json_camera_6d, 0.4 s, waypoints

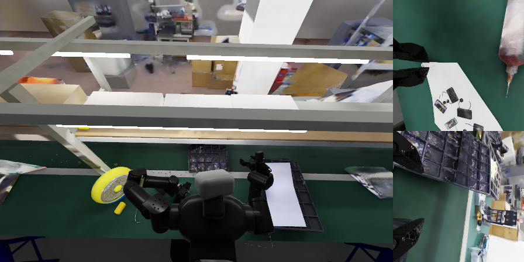R 398 214 1218, -22 -25 94, 97 -18 18, 92. L -143 620 1146, -17 83 54, 89 36 -27, 8. Camera 1307, 2 -62 -78
{"right": {"position": [0.398, 0.214, 1.218], "rotation": [-0.129, -0.950, -0.283, 0.967, -0.184, 0.176], "gripper": 0.092}, "left": {"position": [-0.143, 0.620, 1.146], "rotation": [0.420, -0.435, 0.796, 0.892, 0.358, -0.275], "gripper": 0.008}}

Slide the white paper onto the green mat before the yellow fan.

{"right": {"position": [0.398, 0.214, 1.218], "rotation": [-0.129, -0.950, -0.283, 0.967, -0.184, 0.176], "gripper": 0.092}, "left": {"position": [-0.304, 0.602, 1.158], "rotation": [0.663, -0.299, 0.686, 0.702, 0.566, -0.432], "gripper": 0.000}}
